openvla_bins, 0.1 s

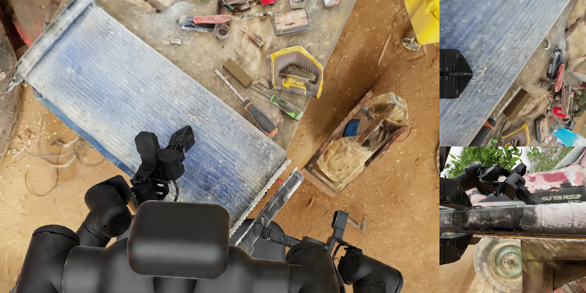R 100 220 1381, -94 -34 6, 0 18 98, 38. L -84 -37 1400, 33 -55 77, 94 7 -35, 0. Camera 1429, 0 -17 -98

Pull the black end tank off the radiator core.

130 128 123 128 128 128 0 128 128 128 128 128 128 1
